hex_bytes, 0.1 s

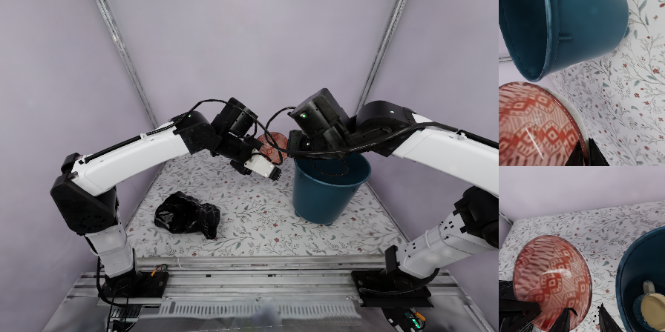R 116 282 416, -23 55 80, 97 23 12, 26. L 25 338 418, 56 71 43, -55 71 -44, 5. Camera 650, -3 64 76, 100 4 0

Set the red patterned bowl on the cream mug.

7FF7FC831800800800BA0800800800800800800FFF
